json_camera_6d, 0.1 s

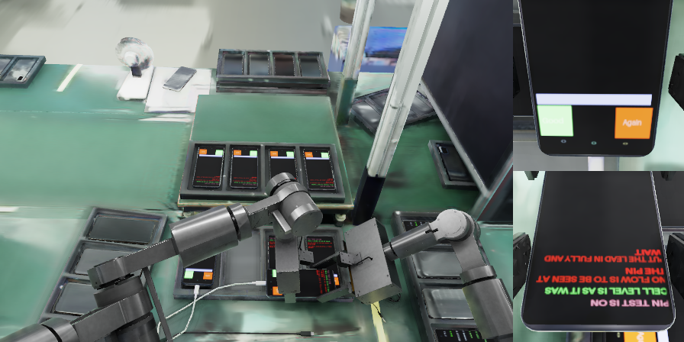R 151 255 963, -73 48 48, 0 -71 71, 74. L 75 251 959, 10 70 70, -1 71 -71, 84. Camera 914, 3 -71 -71
{"right": {"position": [0.151, 0.255, 0.963], "rotation": [-0.680, -0.519, -0.518, 0.000, -0.706, 0.708], "gripper": 0.074}, "left": {"position": [0.075, 0.251, 0.959], "rotation": [0.995, -0.062, -0.074, -0.008, 0.708, -0.706], "gripper": 0.084}}

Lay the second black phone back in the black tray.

{"right": {"position": [0.148, 0.251, 0.960], "rotation": [-0.672, -0.520, -0.527, -0.002, -0.711, 0.704], "gripper": 0.062}, "left": {"position": [0.075, 0.252, 0.961], "rotation": [0.995, -0.063, -0.075, -0.009, 0.708, -0.706], "gripper": 0.068}}
